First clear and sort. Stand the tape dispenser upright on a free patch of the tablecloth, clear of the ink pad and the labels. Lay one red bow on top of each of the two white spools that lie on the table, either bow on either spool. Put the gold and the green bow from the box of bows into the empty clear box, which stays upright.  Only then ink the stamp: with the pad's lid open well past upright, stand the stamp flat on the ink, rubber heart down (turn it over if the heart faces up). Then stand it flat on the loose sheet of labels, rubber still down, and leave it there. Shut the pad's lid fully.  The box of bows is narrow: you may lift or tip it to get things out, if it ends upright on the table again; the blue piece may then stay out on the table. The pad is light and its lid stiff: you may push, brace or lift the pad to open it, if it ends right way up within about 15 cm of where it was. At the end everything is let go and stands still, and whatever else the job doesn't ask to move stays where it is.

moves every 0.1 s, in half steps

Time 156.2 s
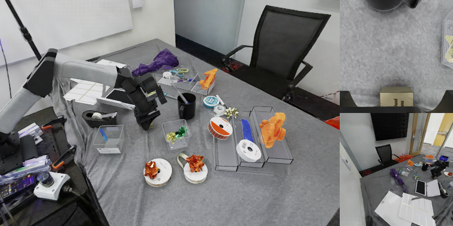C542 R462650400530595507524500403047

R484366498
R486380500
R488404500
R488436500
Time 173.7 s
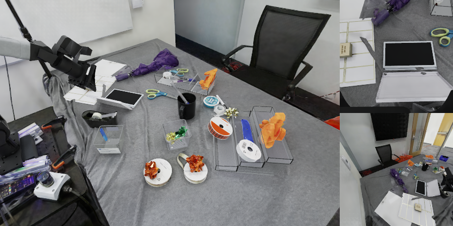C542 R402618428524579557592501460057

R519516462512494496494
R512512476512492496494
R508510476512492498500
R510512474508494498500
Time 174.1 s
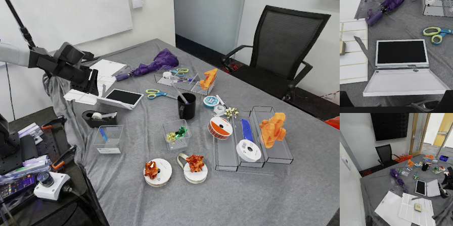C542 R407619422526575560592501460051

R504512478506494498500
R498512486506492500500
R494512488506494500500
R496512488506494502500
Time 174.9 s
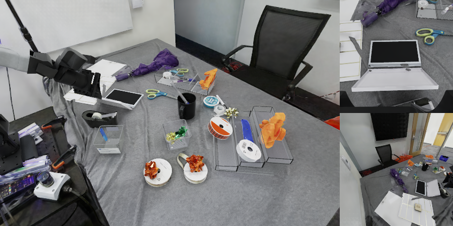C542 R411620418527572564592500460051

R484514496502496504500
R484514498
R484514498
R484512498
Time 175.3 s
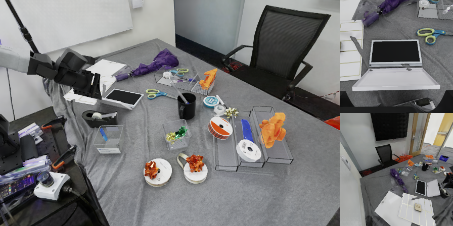C542 R410621418526572564592501461051

R488508498
R492504498
hold
hold
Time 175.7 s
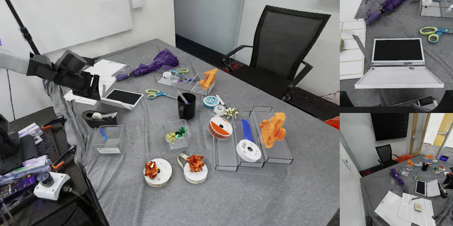C542 R409622418525572565592502462051

hold
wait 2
R506522506
R514544514498498500500
R518560520
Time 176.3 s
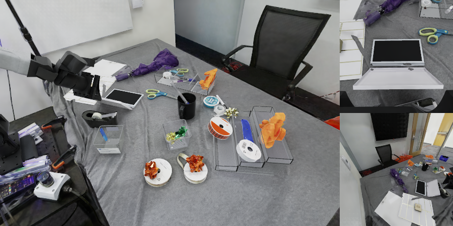C542 R410623418526571565593501462051

R518572526
R514566528
R513554532
R514534526
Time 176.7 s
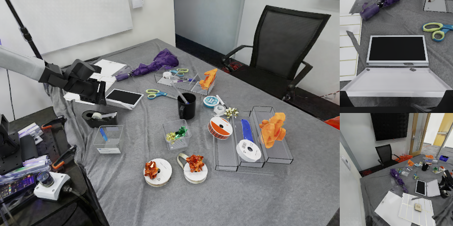C542 R412632421524572566593502464051

R510522516
R514502520
R515488532
R523478552494504502500
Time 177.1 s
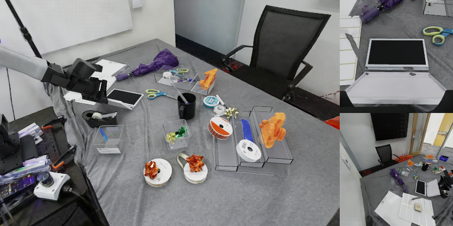C542 R413631425525571566593501464051

R531470569494504504500
R533480577492504506500
R531496579490506508500
R521510560488506510500
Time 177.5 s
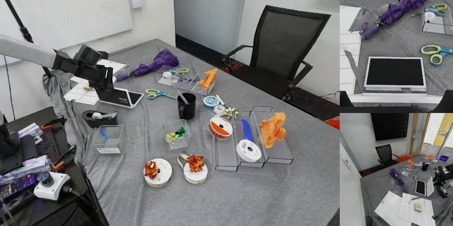C542 R420624438526569567594499465051

R519526558486506512500
R519536560486508512500
R519538556488508510500
R517546560488506510500
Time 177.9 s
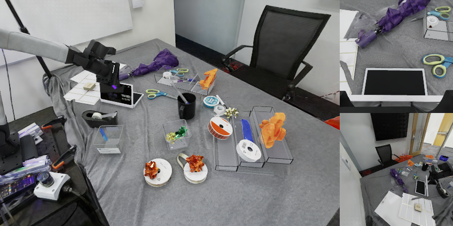C542 R424626448525571566594500465051

R517552560488506510500
R519550556488506510500
R517562556488506508500
R515568552486506508500
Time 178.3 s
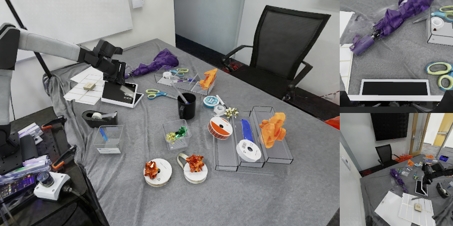C542 R428631458524573564594500465051

R513566544488506508500
R505570532488506508500
R500570518488506508500
R500566514490506506500
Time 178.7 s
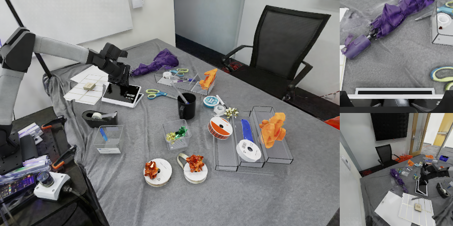C542 R430638463523575562593501464051

R502560514490504504500
R502552514492504504500
R504544514494504502500
R502538514
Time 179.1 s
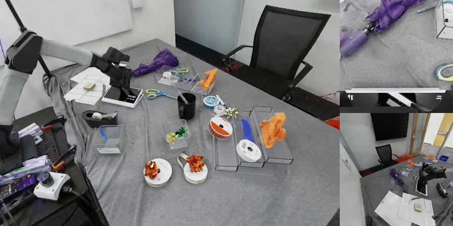C542 R430643464522577560593502464051

R502538512
R502540514
R502544514
R502540512
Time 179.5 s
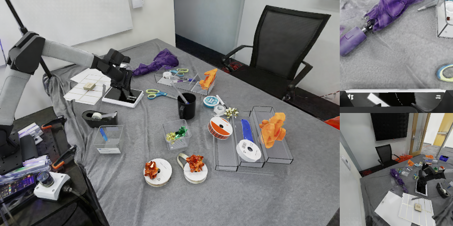C542 R430646464522577560593502464051

R500534510
R500526510
R500524510
R500524510
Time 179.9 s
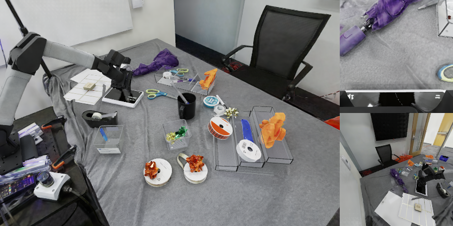C542 R430647464522577560593501464051

R500524508
R498522508
R498514504
R498514500
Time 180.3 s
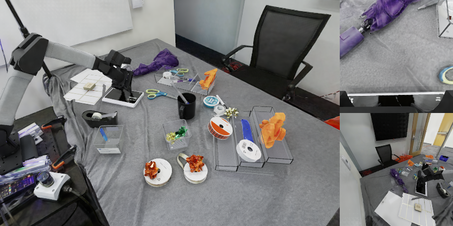C542 R430648466523577559593501463051

R496514496
R496514494
R494514494
R494514494
R494514494
R494514494
R494514494
R494512494
R492470488
R490428480
R477406448496500504508
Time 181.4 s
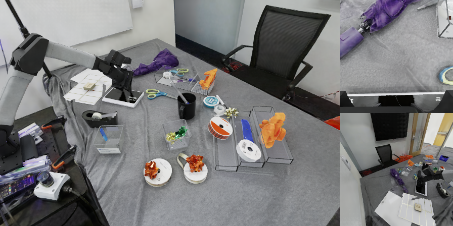C542 R430648465523578558593501462052

R463386415494500504508
R460374405498498500513
R476368412504498494507
R489380428508498490505
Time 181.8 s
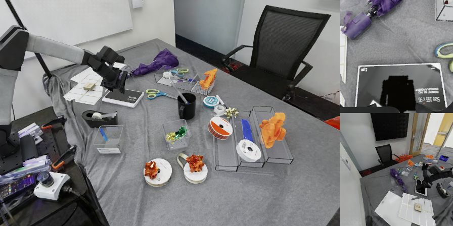C542 R423639452520582553592503461068

R491406452508496492500
R487422460508494494507
R483430466508494496508
R483428462508496496505
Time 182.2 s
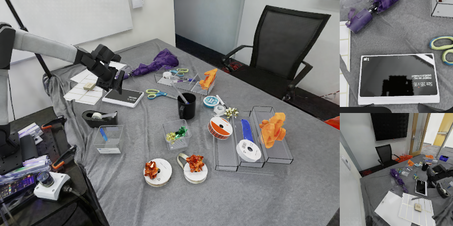C542 R421635445519583552592503462075

R489422468508496494500
R494420476510496492500
R496424480510496490500
R494430480510496492500
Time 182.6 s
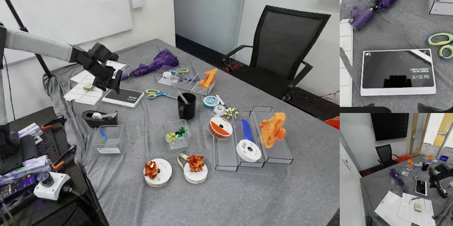C542 R419632442519583552592503462075

R492434478510496492500
R494434480510496492500
R494434482510496492500
R498436488510496492500
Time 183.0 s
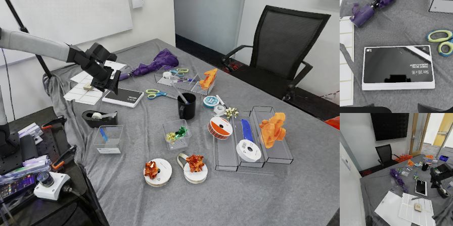C542 R418631439519583552592503462075

R500438492510496492500
R500442494510498492500
R500442494510498492500
R500442496510498492500
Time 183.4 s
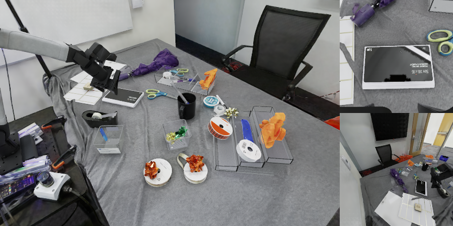C542 R418630439519583552592503462075

R500442496510498492500
R502444498510498492500
R504456500508498494500
R502476500506498496500
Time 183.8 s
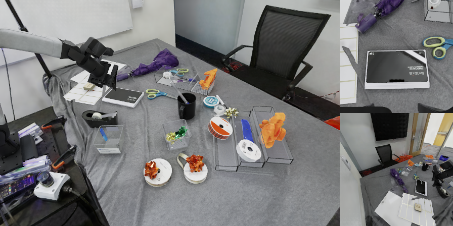C542 R419623438521580556593501463075

R498494500
hold
hold
hold
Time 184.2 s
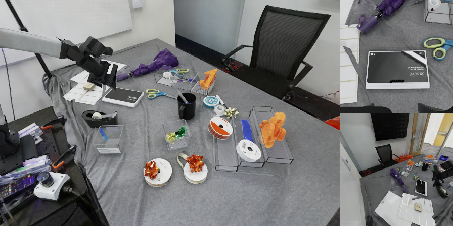C542 R418623438521580556593502463075

hold
hold
hold
hold
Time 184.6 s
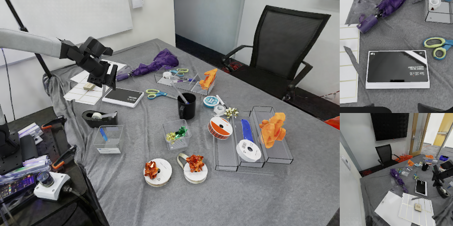C542 R418623438521580556593502463075

hold
hold
hold
hold
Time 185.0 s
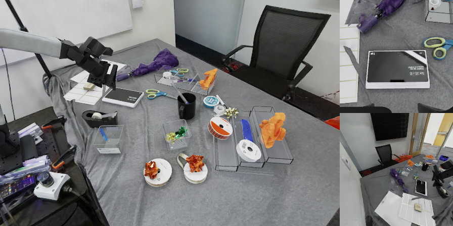C542 R418623438521580556593502463075

hold
hold
hold
hold
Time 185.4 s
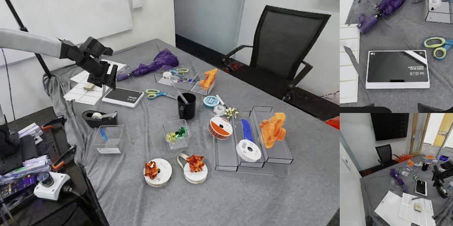C542 R418623438521580556593502463075

done
